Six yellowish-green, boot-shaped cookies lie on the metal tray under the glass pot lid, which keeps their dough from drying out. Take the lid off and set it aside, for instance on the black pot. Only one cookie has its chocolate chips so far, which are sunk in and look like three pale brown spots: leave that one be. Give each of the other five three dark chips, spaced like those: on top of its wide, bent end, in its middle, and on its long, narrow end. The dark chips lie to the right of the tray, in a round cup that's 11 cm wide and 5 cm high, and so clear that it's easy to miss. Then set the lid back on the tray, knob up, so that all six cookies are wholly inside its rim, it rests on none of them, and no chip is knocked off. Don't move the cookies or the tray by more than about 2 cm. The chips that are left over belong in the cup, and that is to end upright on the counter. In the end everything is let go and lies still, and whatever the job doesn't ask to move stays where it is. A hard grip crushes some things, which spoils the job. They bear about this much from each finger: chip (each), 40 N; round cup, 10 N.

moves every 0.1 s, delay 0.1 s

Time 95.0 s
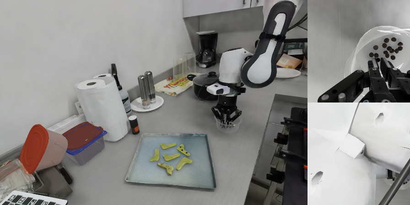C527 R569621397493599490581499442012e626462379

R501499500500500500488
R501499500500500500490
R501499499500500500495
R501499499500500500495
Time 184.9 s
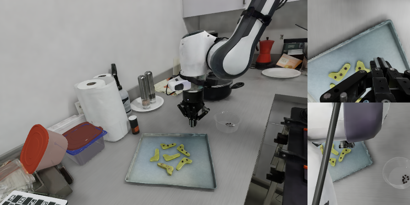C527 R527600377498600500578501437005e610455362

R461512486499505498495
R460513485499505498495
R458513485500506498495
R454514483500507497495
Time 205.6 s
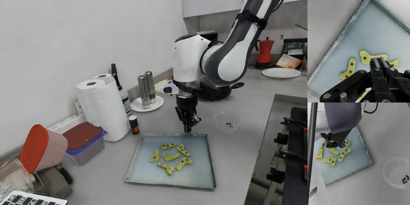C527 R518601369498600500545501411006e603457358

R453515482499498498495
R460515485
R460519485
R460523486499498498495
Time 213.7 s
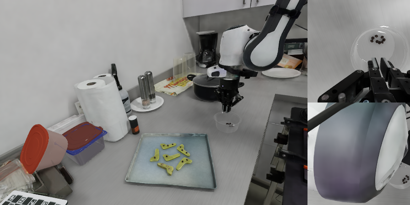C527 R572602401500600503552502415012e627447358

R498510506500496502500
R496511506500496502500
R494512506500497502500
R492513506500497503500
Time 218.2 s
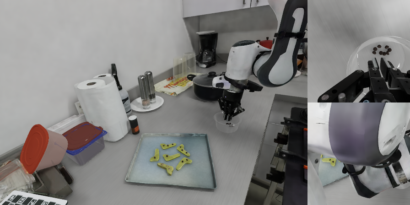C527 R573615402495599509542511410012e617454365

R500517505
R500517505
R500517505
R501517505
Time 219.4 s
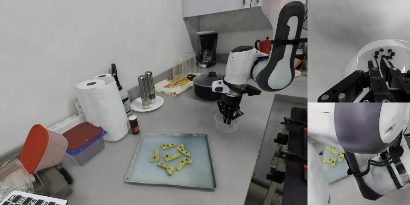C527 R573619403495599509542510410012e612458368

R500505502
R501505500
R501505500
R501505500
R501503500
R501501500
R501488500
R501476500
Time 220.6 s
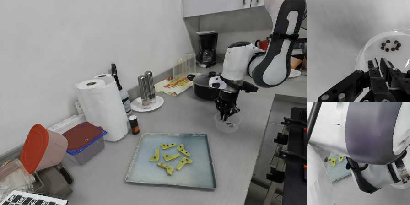C527 R569614405493599509541511409012e618456368

R516481494500498496500
R515489493499498497500
R513492493499499497500
R512492495499499497500
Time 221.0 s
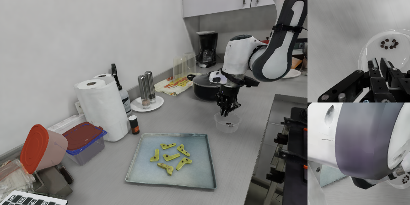C527 R570609404494599509541511409012e622452364

R510492497
R507492499
R504494499
R502497500
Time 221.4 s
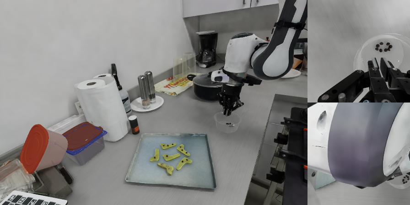C527 R573608404496600508542509410012e623450363

hold
R499502500
R498503501
R498503501
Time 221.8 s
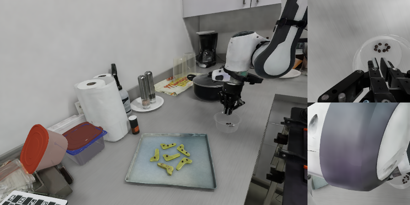C527 R573607403496600509542510410012e624449361

R498503501
R498503501
R498503501
R498503501
R498503501
R498502501
R498502502
R498501502
R498500501
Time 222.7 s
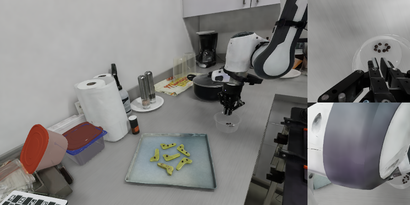C527 R573607403496600508542509410012e624450362

hold
hold
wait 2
R500503498498506500500
R500507497496512499500
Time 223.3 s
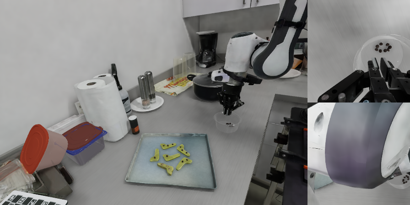C527 R573608404496600508542509410012e623450362

R500511495494519498500
R499514493492522497500
R498517493493520497500
R497519494494516497500
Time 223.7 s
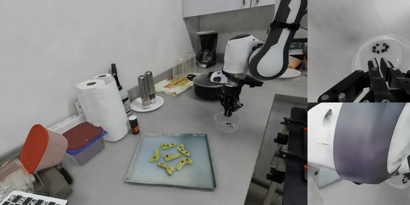C527 R573610403498600504527505404012e623452364

R498521495496511498500
R499520497497507498500
R499516498498504499500
R498513500
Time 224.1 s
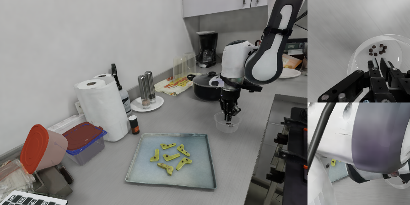C527 R573616401500600500517500402012e620455368

R498511500
R497508500
R497508500
R496507500
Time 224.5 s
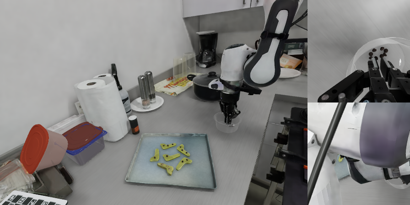C527 R574618401500600499517499401012e619457370

R497507500
R497507500
R497506500
R497505500
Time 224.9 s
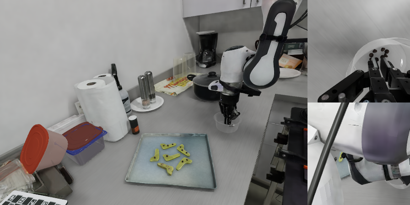C527 R574620401500600499516499401012e618458371

R497504500
R498505500
R498505500
R498505500
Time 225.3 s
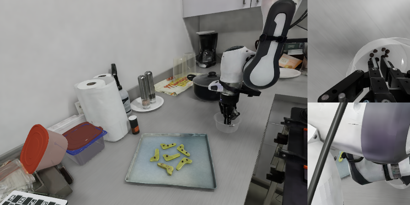C527 R573620402500600499516499401012e617458371

R498505499
R498505499
R498505499
R498504499
R498504499
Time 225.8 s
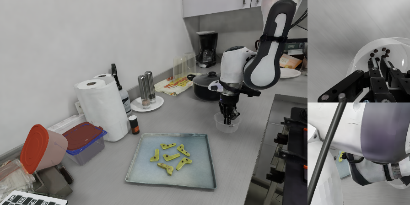C527 R573620402500600500516500401012e617458371

R498504499
R498501498500497500500
R497498498500494500500
R497498498500492500500
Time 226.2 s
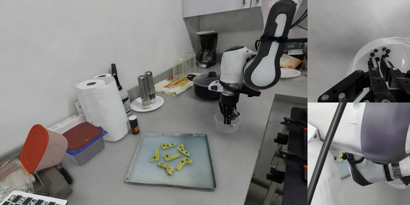C527 R573620402500600500517500401012e617458371

R496498497500490500500
R497500497500491500500
R498501498499494500500
R499502499499496500500
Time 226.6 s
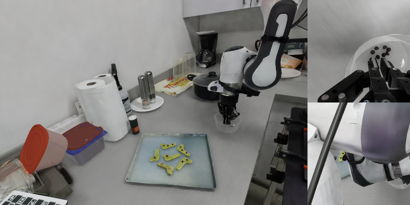C527 R572620401500600500522500403012e617458371

R499503499499496500500
R500504499499497500500
R500504498499497500500
R501504499499497500500
R502504499499497500500
R503504499499497500500
R504504499
R504504499
R504504499
R504504499
R504504499
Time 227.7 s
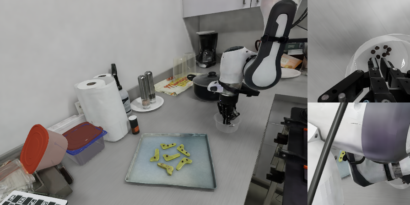C527 R572620402500600500524500403012e617458371

R504504499
R504504499
R504504499
R504504499
R504504499
R504504499
R504502499
R504500499
R503489500500502500500
R503478501500505501500
R503476502501512502500
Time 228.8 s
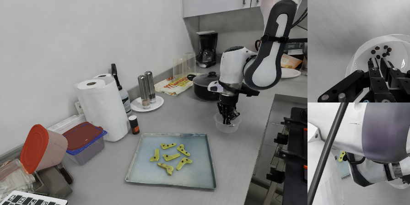C527 R572620402499600500524500403012e617458371

R504475502503519503500
R505476500504525503500
R503477498504527504500
R502479497504528505500
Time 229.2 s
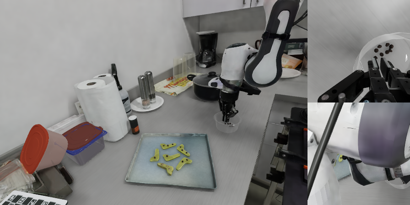C527 R572617404497600502508503400012e618457369

R501479497505529505500
R501479498505529505500
R501479497505529505500
R500479497505529505500
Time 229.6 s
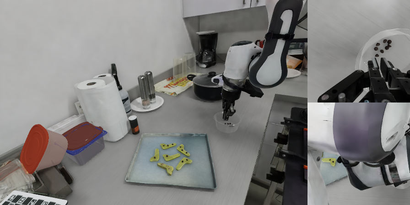C527 R572615405494599508482507402012e615455365

R500479497504529505500
R500480497504529505500
R500480497504529506500
R501481497504528506500
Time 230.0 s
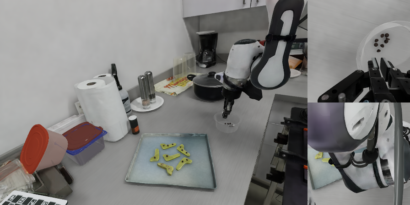C527 R572612406492599515456510411012e610454359

R501482496503526506500
R501485494502519504500
R502487494501512503500
R502489493500507502500
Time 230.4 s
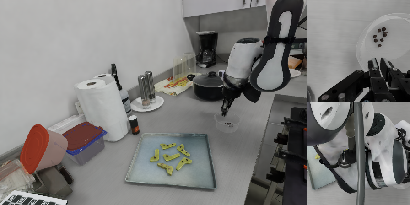C527 R571610407492598520438511422012e606453354

R503490494500505502500
R503490494499504502500
R502491493499503502500
R501491493499502502500
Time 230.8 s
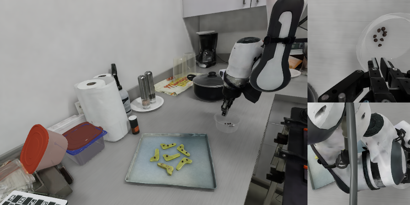C527 R572609407493598521435511425012e606452352

R501493494
R500496496
R500499498
hold
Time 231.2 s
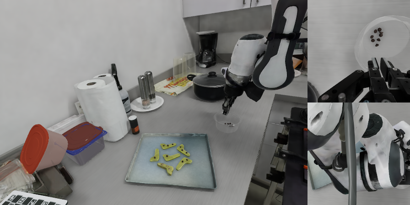C527 R572607405491597521434509426012e608451351

R500502502
R501503503
R501502503
R501502503
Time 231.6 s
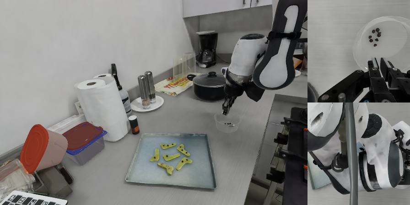C527 R572607405491598520433509426012e608450351

R500502502
R500502502
R500502502
R500502502
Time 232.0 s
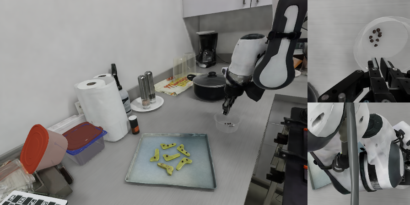C527 R572607405491597520433509426012e609450351

R500502502
R500502501
R500502501
hold
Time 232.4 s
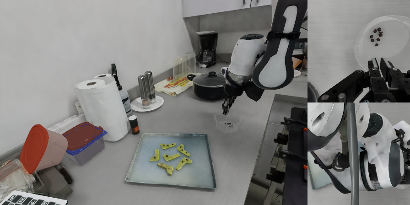C527 R572607405491598520434509426012e608450351

hold
hold
hold
hold
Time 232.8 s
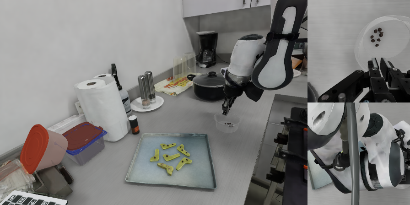C527 R572608405491598520434510425012e608451352

R500508499
R500517498
R500523498
R499525500
R497520501
R497517502
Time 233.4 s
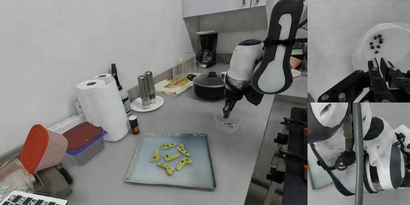C527 R573614404493598519435510424012e604454354

R496514502502501502500
R496509502502501503500
R495508502502501503500
R495508502501502503500
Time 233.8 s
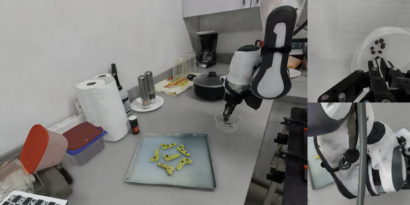C527 R573617404494598519436511424012e601457356

R496508501501502503500
R496508501501502503500
R496507501502502503500
R496506501502502503500
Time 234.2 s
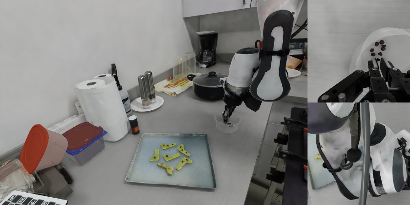C527 R573619405494598519436510424012e599459358

R496505501502502503500
R496504501501502503500
R496503500501502503500
R496501500501502503500
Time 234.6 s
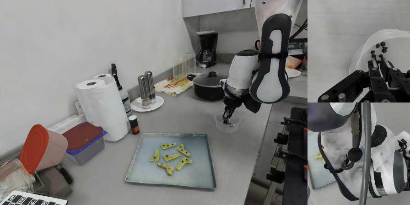C527 R573620405494598519436511424012e598461358

R496501500501503503500
R496500500502503503500
R497500500502503503500
R498500500501502502500
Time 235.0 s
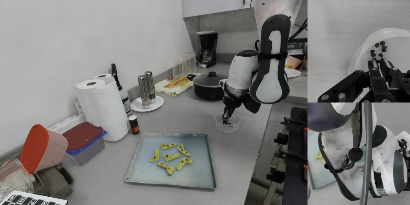C527 R572621405493598519436510424012e598461359

R499500498
R499500498
R500500498
R500500498
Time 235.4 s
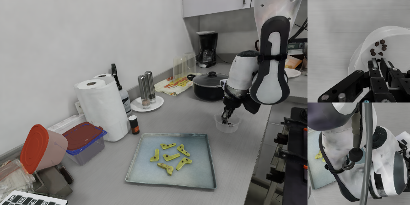C527 R572621405492598520434510425012e597462359

R500500498
R501500498
hold
hold
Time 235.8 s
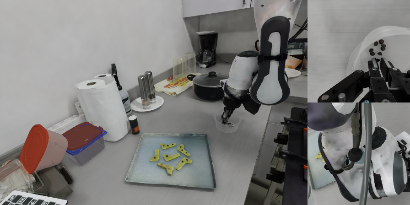C527 R572621405491598520435510425012e597462359

hold
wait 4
R501499500500500500488
R501499500500500500488
R501499500500500500490
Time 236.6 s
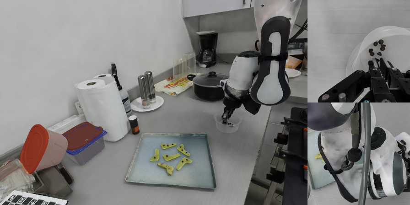C527 R572621405492598520435510425008e597462359

R500499501500500500495
R500499501500500500495
R500499501500500500495
R499497501
R499495500
R500476499
R501457497
R497436494
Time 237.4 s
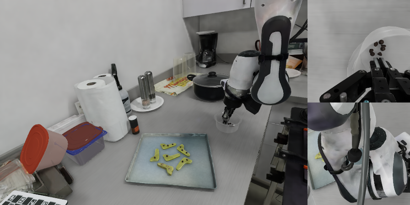C527 R572619405492597521434510426006e600458356

R493421490
R481434480498497500495
R470453471496496500495
R464474466495495499495
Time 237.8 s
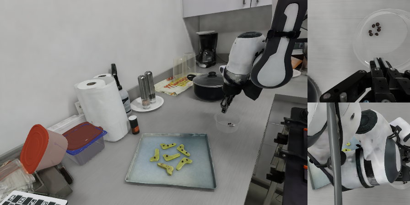C527 R567601403491597521435510425006e609449346

R474488476496496498495
R471496480496497497495
R466499483497497497495
R458499482497497497495
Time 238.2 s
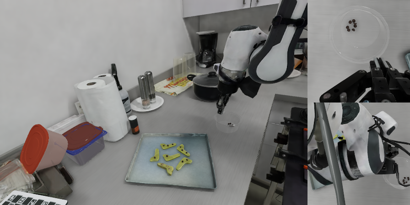C527 R561599395491598517438508422006e612446342

R464500487498498498495
R461502488498498497495
R459505489497497497495
R454506487497497497495
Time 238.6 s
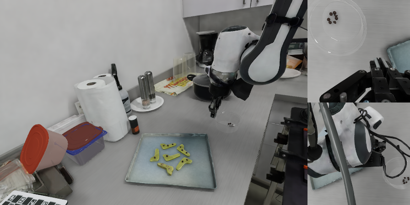C527 R551599389492599515440507420006e610446340

R461505491498497497495
R461506492498497497495
R459507492497497497495
R453507489497497497495
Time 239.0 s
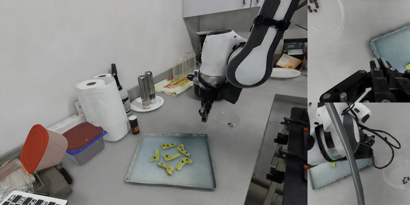C527 R540600384493599512443506418006e605448340

R460506492497498497495
R459507492497497497495
R457508492497497497495
R452508489497497497495
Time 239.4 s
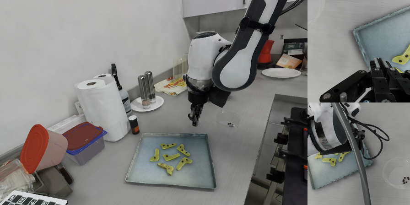C527 R529601380494599510446505416006e600451340

R460507492497498497495
R459507491497498497495
R457508490497497497495
R452508487497497497495
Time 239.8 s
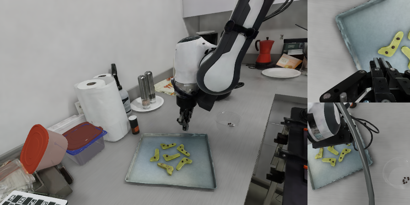C527 R519602376495600507448504415006e595455340

R460507490497498497495
R458508489497498497495
R456508489497498497495
R451508487497497497495
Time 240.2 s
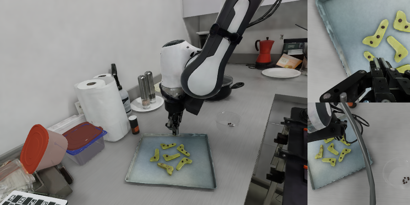C527 R506603371497600504452502413006e589460340

R459507490497498498495
R459513490497498497495
R460517490497498497495
R460519491497498497495
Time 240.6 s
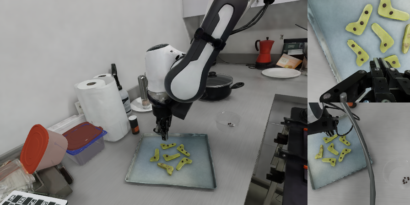C527 R497605367498600502454501411006e584464340

R464518492497498498495
R474521497
R484523501
R490522503
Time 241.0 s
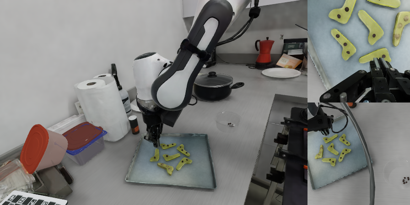C527 R489610364499600500456500410006e578472340

R493520503
R492516503
R492514503
R492512503
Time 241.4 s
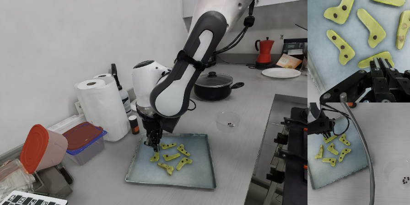C527 R489615364500600500456500410006e576475341

R492512503
R492512503
R492510503
R491507503
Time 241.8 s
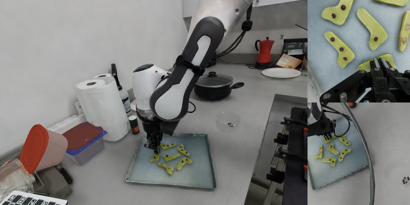C527 R489618364501600500456500410006e575477341

R491505504
R491503504
R492503504
R492503503
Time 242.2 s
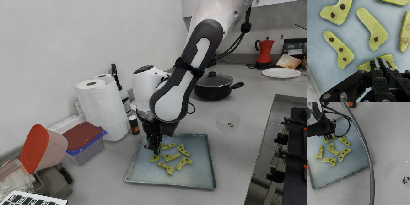C527 R488619364501600500456500410006e574478341

R493503503
R495503503
R498502502
hold
